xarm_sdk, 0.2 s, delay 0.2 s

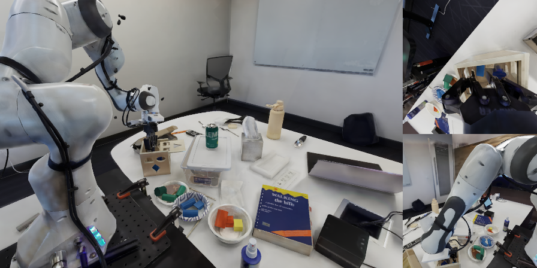R 391 346 105, -26 -21 -94, 72 60 -34, 38. Camera -20 -459 646, 62 64 -45, 71 -70 -2
arm.set_servo_cartesian([391.3, 346.1, 104.9, -160.2, -0.3, 129.9])
arm.set_gripper_position(370)

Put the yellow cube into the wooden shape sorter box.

arm.set_servo_cartesian([389.0, 343.7, 104.9, -160.0, -0.2, 129.9])
arm.set_gripper_position(372)
